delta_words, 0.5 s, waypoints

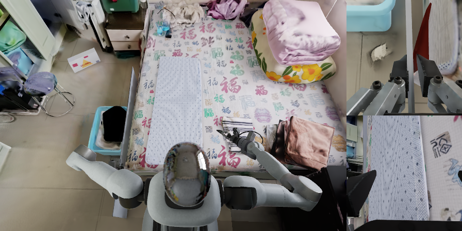R 324 1288 579, -54 56 62, 65 75 -11, 98. L -433 1525 419, 1 84 54, 100 0 -1, 14. Camera 1620, -1 87 49, 100 1 0

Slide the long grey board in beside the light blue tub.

R right 0 tipaway 0 close 1 L left 2 down 1 near 16 tipaway 0 open 1
